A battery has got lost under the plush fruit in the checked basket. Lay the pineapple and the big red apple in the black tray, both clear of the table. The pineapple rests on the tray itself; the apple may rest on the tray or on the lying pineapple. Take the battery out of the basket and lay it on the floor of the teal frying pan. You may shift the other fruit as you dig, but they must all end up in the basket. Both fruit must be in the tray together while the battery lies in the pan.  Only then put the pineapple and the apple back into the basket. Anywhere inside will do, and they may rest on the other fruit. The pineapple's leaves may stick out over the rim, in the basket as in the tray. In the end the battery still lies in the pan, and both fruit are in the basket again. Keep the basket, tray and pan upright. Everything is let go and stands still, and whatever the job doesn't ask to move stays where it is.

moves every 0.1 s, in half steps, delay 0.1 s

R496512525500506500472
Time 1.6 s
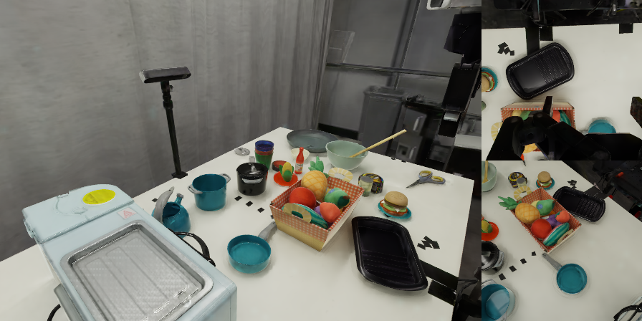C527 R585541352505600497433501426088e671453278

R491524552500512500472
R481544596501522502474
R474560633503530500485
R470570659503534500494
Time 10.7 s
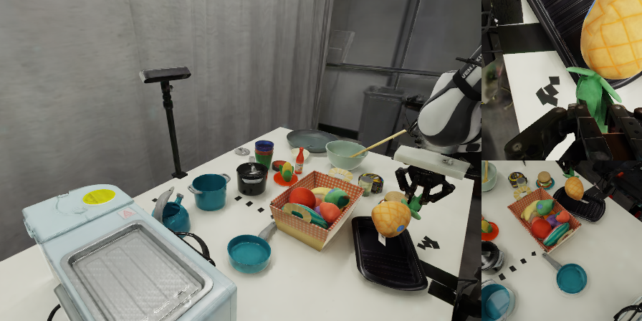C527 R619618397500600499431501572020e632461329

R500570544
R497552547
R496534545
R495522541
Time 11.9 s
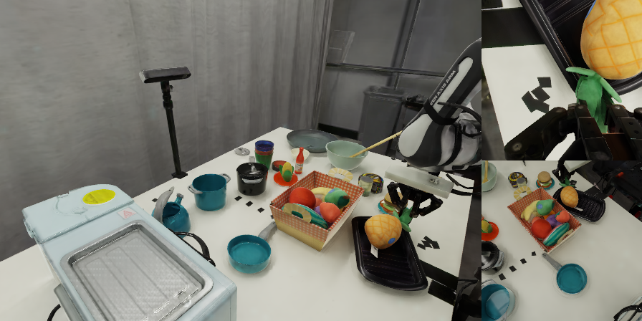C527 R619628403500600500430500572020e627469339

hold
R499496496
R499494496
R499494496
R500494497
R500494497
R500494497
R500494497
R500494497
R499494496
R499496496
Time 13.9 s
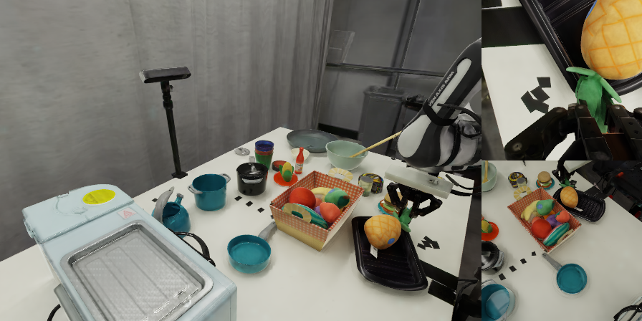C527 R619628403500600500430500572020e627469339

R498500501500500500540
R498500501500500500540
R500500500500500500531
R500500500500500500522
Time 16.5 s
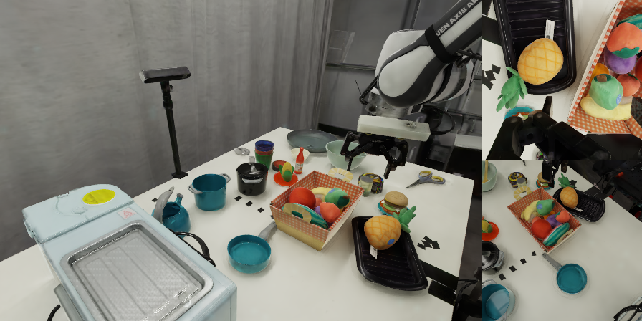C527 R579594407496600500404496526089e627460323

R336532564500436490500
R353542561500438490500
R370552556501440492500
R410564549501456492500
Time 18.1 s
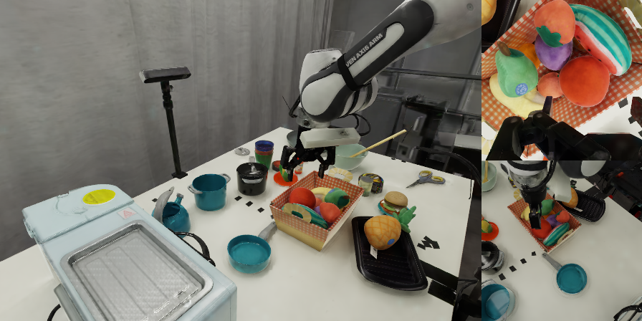C527 R548606418500600500402500482089e609477337

R500496497
R500494497
R502496496
R502496496
R502496496
R502496496
R502496496
R502496496
R502496496
R502496496
R502498496
R502498496
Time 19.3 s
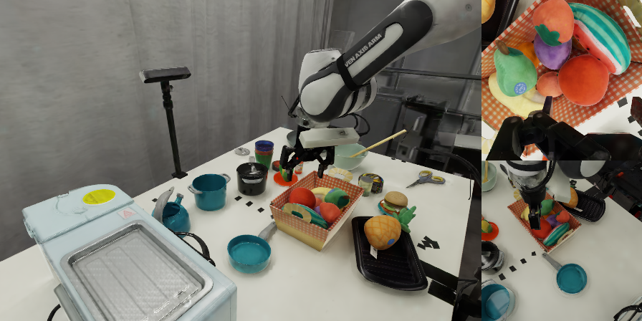C527 R548605418500600500402500482089e609478337

R503500498
R503500498
R503502498
hold
hold
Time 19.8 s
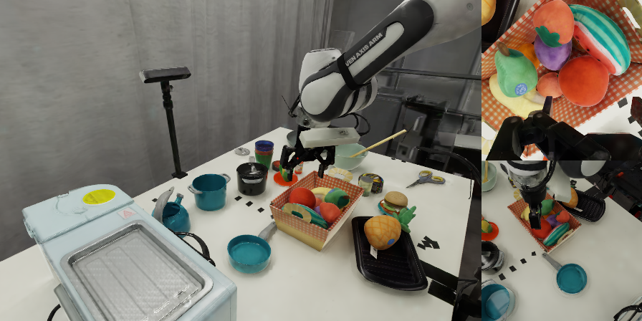C527 R548605417500600500402500483089e610477337

hold
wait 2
R499528498
R498558497
R496582498
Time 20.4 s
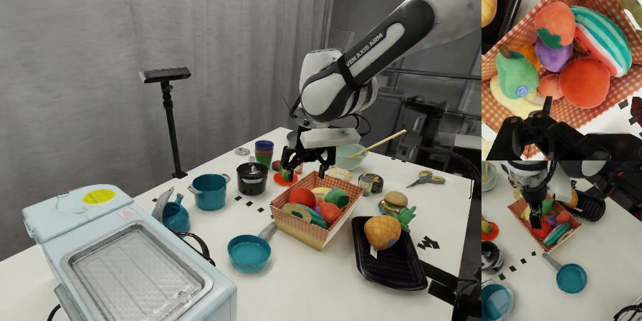C527 R549606416501600499402501483089e609478337

R491598504
R490594510
R488584514
R486568518
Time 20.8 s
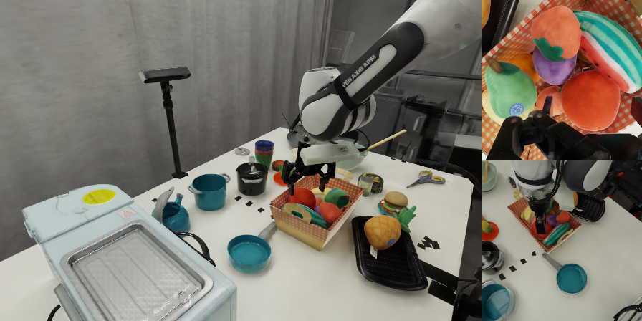C527 R550618414502600499402502482089e607482339

R484556519
R481540521
R481528521
R479520523
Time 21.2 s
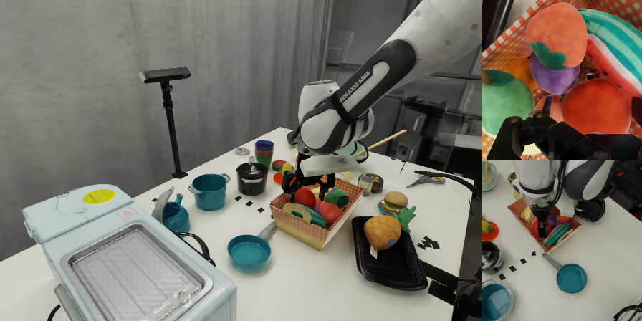C527 R550623414502600499402502482089e605485340

R481516521
R481516521
R481518519
R485518516
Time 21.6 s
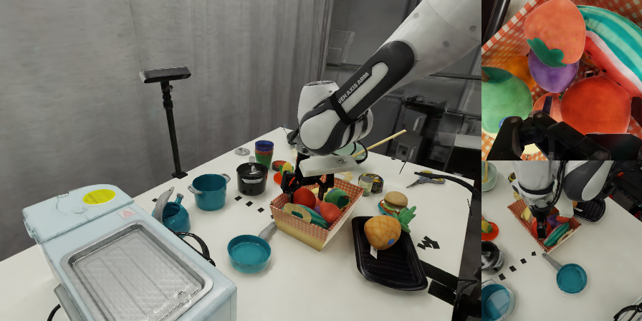C527 R549623415502600500402502482089e605486341

R488514511
R492508506
R494502502
R497496500
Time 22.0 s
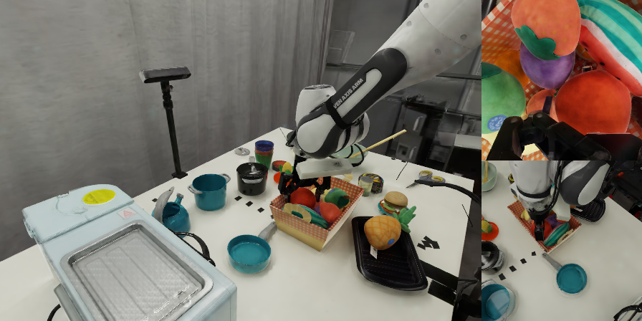C527 R548626417500600500401501483089e604488342

R500494497
R503494498
R505496496
R505496496
R505496496
R505496496
R505496496
R505496496
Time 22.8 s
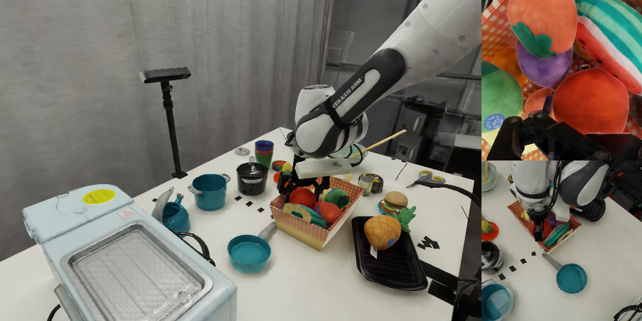C527 R547626417500600500401500483089e604488342

R505496496
R504496495
R504496495
R504496495
R504498495
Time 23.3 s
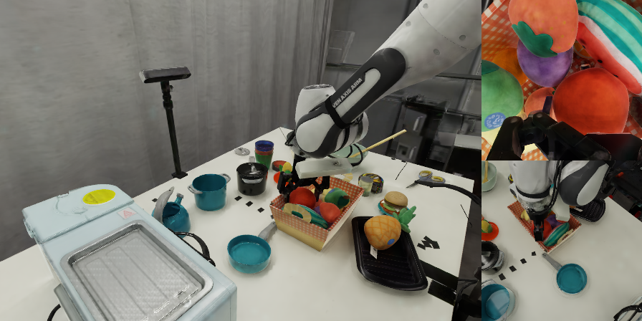C527 R547625417500600500402500482089e604488342

R502498496
hold
hold
R500500500500500500460
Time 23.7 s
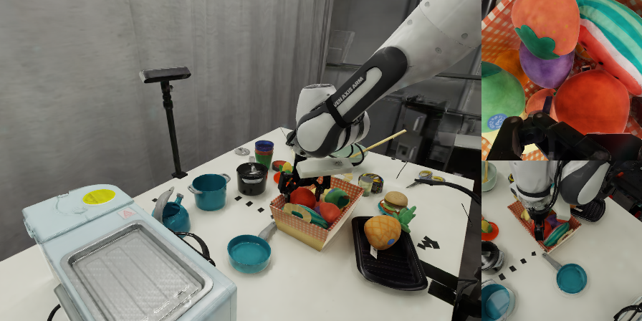C527 R548625416500600500402500483089e604487342

R500502500500500500460
R500502500500500500460
R500500500500500500460
R500502500500500500460
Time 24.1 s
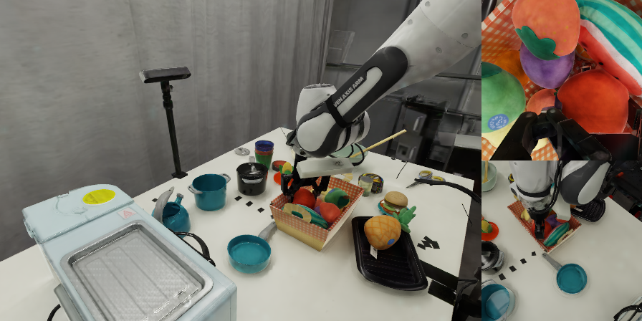C527 R548625416500600500402500483068e604487342

R500502500500500500460
R500502500500500500460
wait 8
R498468501
R498434501
R500380500
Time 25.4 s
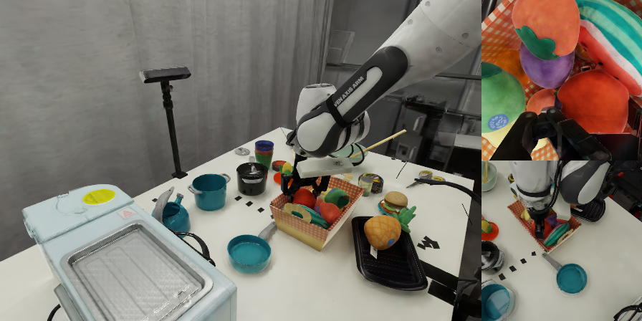C527 R548624417500600500402500483068e606485341

R505334496
R537322466
R569330432
R611386391
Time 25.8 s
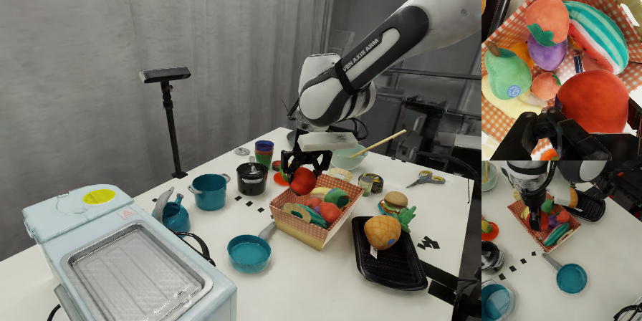C527 R548601416497600500401497483068e612475334

R641436364498498494490
R657474350500496493490
R659490351504496495490
R655500353506496498490
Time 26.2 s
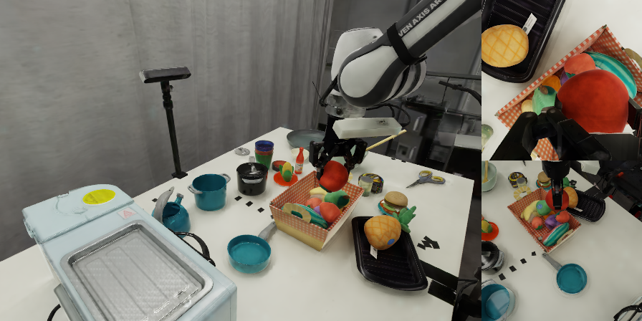C527 R567595397500600497401499483068e625461322

R649504355507496500490
R634534369507498500490
R621564384507498502490
R582606422507498502490
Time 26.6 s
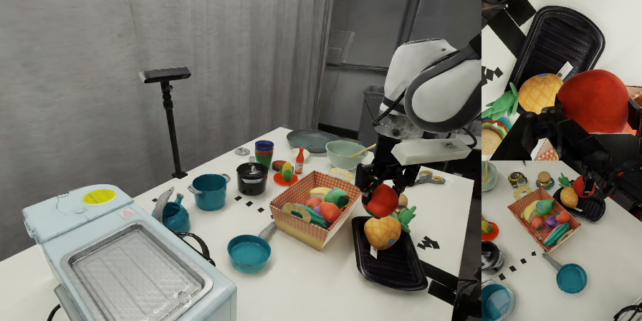C527 R588600376501600497402500482068e635454313

R549638459506498501490
R518644491
R498644511
R491622522
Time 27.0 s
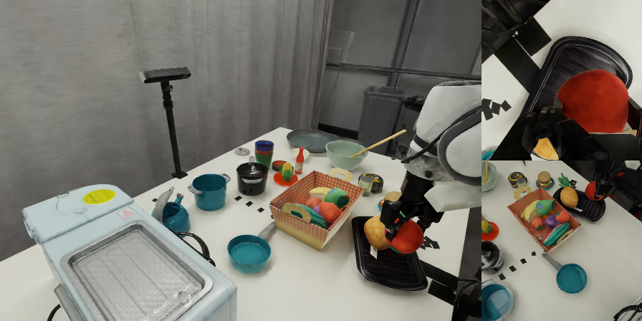C527 R596618367500600499402499482068e630457318

R485600526
R483574530
R480556530
R479536528
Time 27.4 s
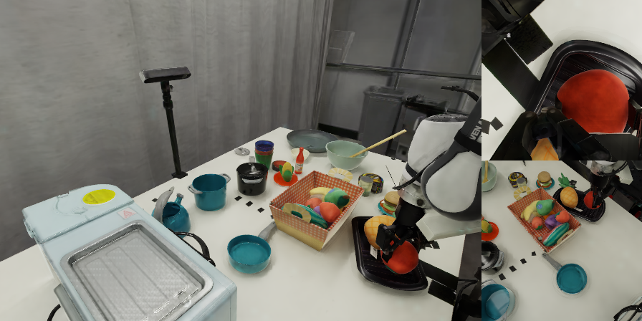C527 R597630368502600498402501481068e621464327

R479522525
R479514523
R481508521
R480508520
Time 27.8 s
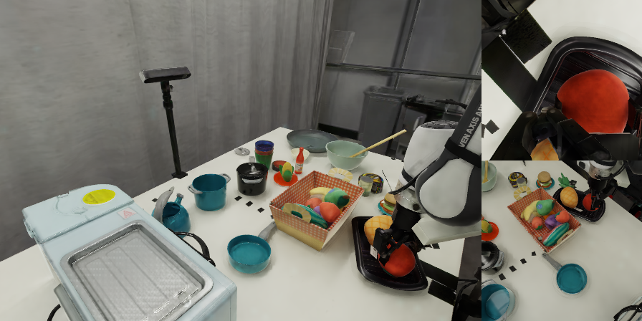C527 R596632368501600499402501481068e619467330

R485508516
R491508512
R496506505
hold
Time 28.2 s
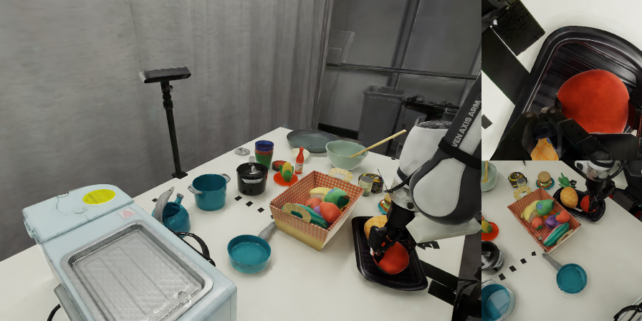C527 R594633371500600499402500481068e619468331

hold
hold
hold
hold
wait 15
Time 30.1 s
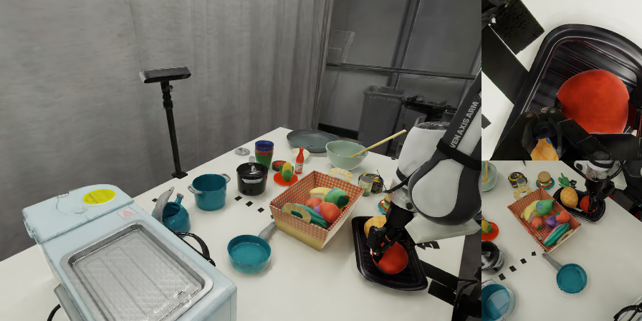C527 R594633371500600499402500481068e619468332

hold
hold
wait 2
R500500500500500500520
R500500500500500500520
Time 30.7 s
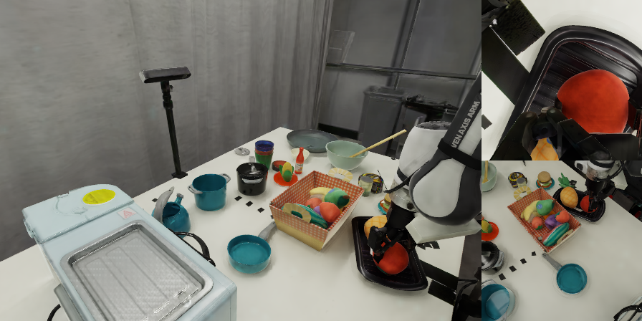C527 R594633371500600499402500481068e619468331

R500500500500500500520
R500500500500500500513
hold
hold
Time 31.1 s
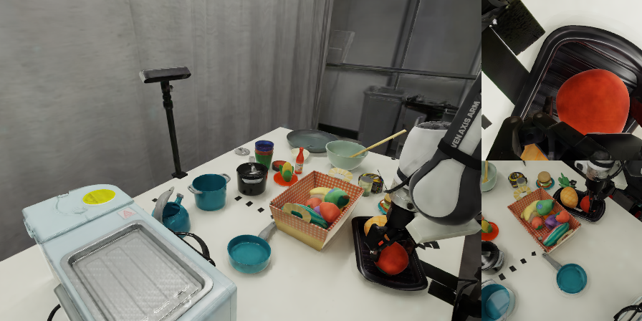C527 R594633371500600499402500481089e619467331

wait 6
R500468500
R500434500
R497382502
R497338502
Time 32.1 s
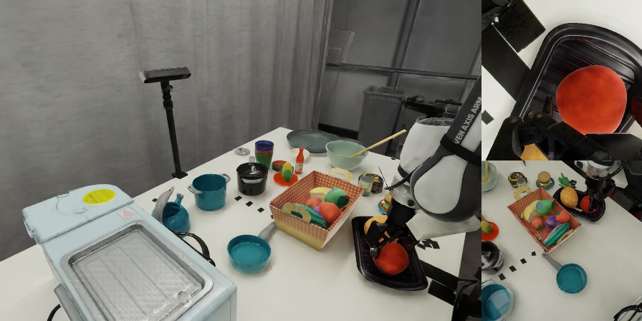C527 R594628372500600500402500481089e623464326

R473320525498498501500
R457318546496496505500
R432364583497490510460
R415412617495484511460
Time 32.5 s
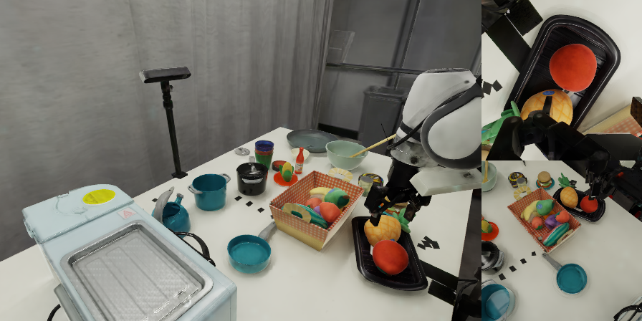C527 R587602377496600500403496478086e633455315

R399464643493480510460
R391504659492478509460
R386532669490478507464
R379548673490478507474
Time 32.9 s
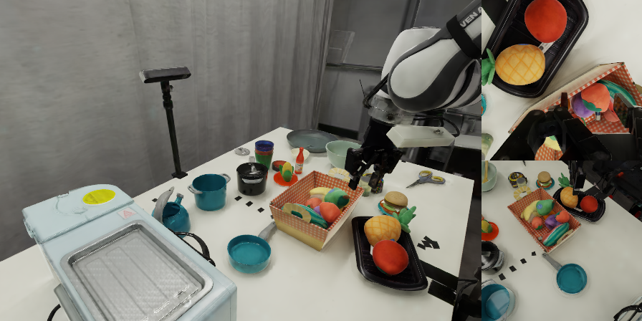C527 R572592396486599498406486468047e631457318

R387574653490480507483
R395590634492482506493
R424600593492488503500
R446602562493492500500
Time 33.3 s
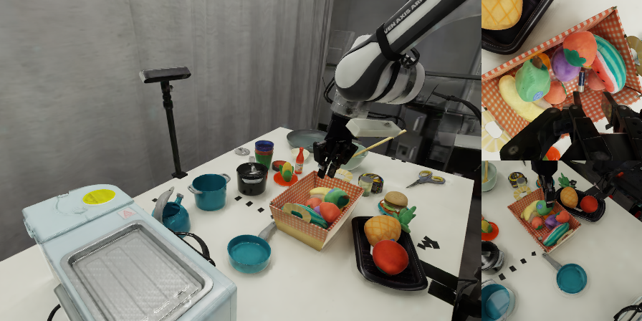C527 R557600413482598495410482460030e619468332

R470576537494496499500
R485548526
R492526523
R497514520
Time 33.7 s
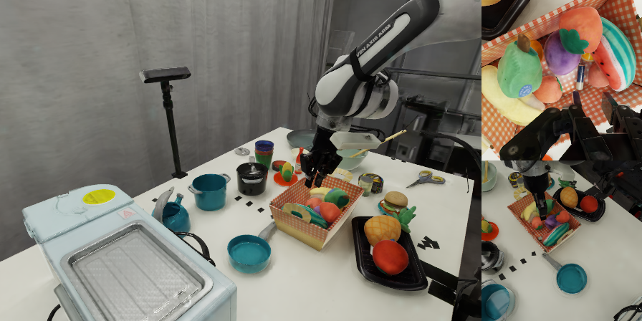C527 R553608416483598493411481459030e614475338

R500512517
R501514512
R502516506
R500512503
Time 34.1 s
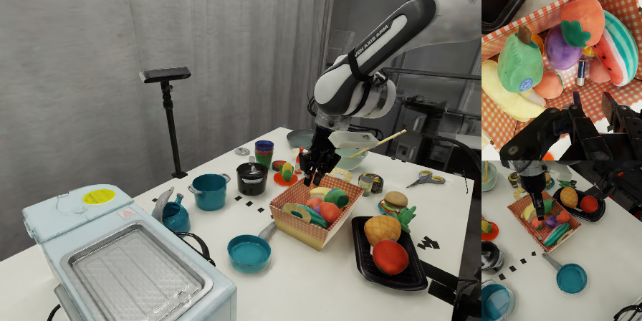C527 R553608418482598493411481460030e614476339

R499506498
R499500498
R500496497
R502496499
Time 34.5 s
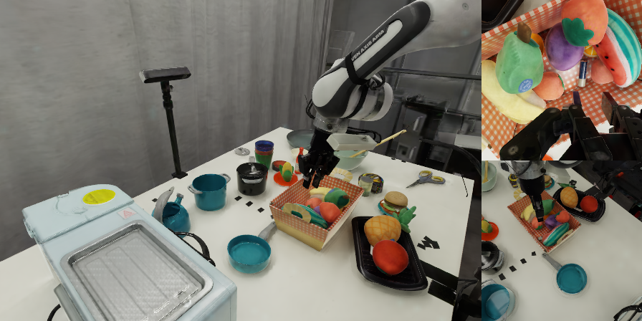C527 R553610418482598492411481459030e614477340

R503496498
R503496498
R503496498
R503496498
R503496498
R503496498
R503496498
R503496498
R503496498
R503498498
R503498498
R505500496
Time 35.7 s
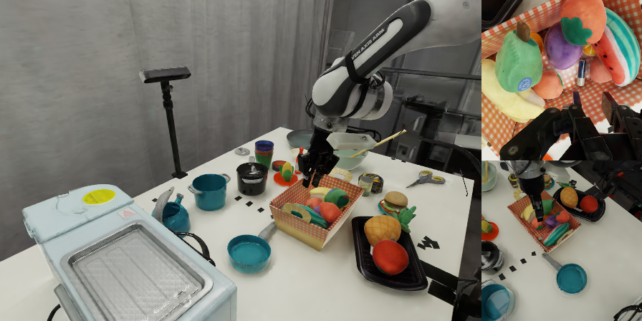C527 R552609418482598492411480459030e614477340

R505502496
R505502496
R504502499
hold
hold
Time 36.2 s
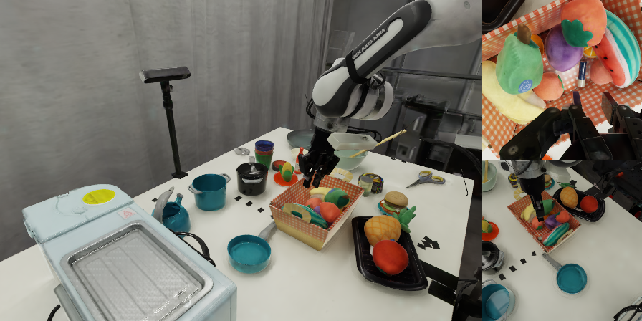C527 R553609418482598492411481459030e614477340

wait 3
R490528497500506500500
R485558493500512500500
R477588492500514500500
R468612496503516500500
R463624500502512503500
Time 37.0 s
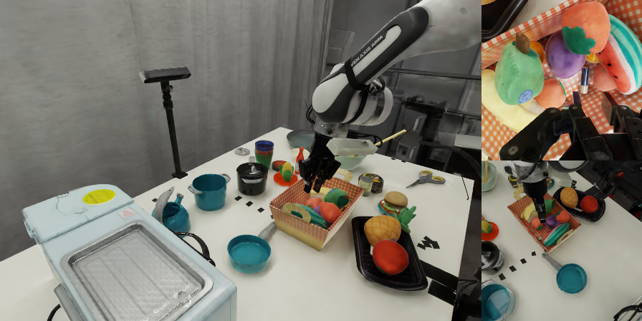C527 R553616415484598491409482462030e612480341

R461624504502510503500
R461606511501508504500
R460588517502508506500
R465574513501508504500
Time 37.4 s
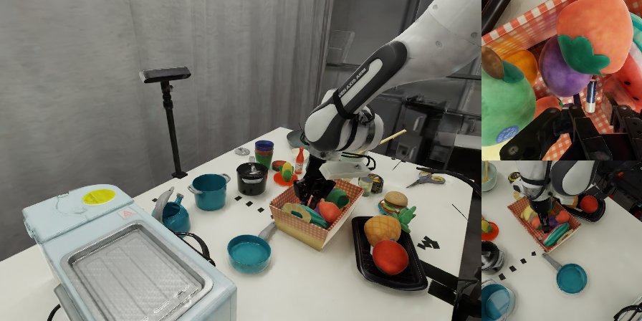C527 R551630414485599492408483464030e608487345

R468568514502506506500
R470550517502506506500
R472536516502506506500
R473524515500506507500
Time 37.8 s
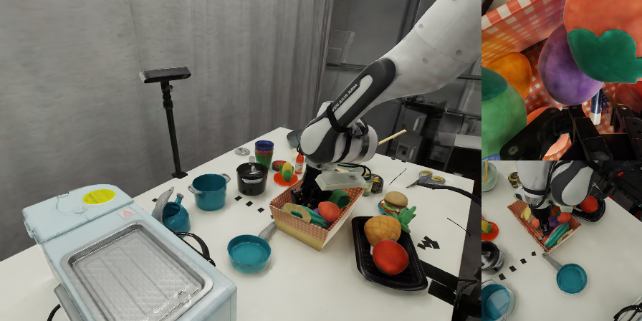C527 R550636413486599492408484464030e606491346

R473518515500506507500
R475518513500506507500
R475518513500506507500
R481518511502504506500
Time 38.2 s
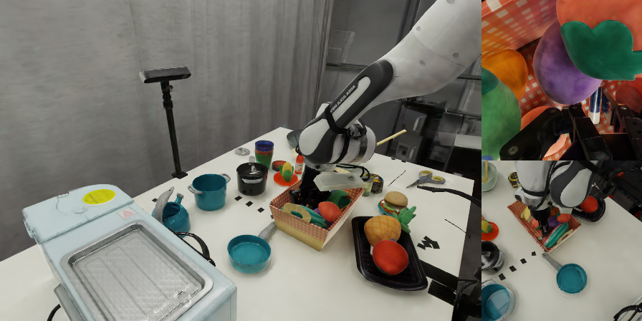C527 R549636414484598492408482465030e605493347

R487516509
R495510506
R498502504
hold
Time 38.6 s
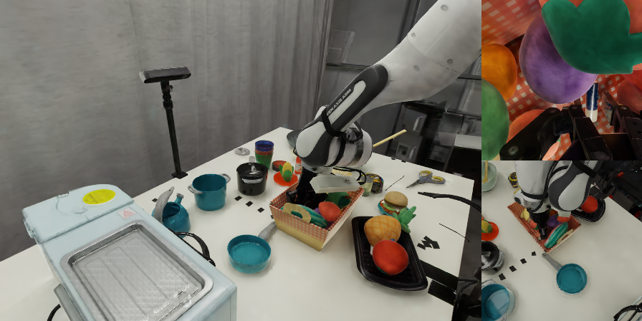C527 R547638415482598493408481467030e605494348

hold
hold
hold
R502502499500500500470
R502502499500500500470
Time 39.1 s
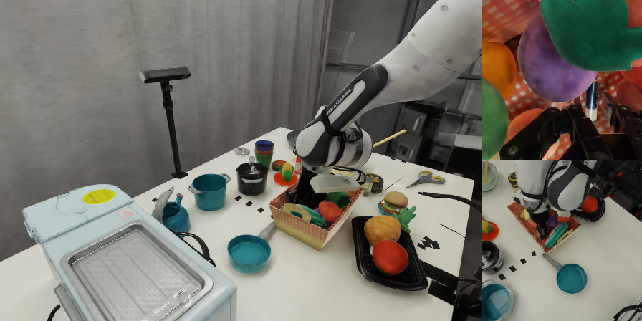C527 R547638416482598493408481466028e605495348

R502502499500500500473
R502502496499500498483
R500500497499500498487
R500500497499500498487
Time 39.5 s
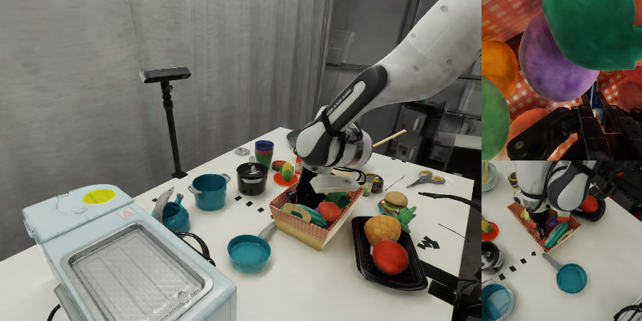C527 R547638416482598493408481466014e605494348

R500500497499500498487
R500500497
R500500497
R500500497
R500500497
R500500497
R500500497
R500500497
R500500497
R500500497
R500500497
R500500497
R500500497
R506470498
R513438501
R522386503
R532336506
R536298498
R541282485
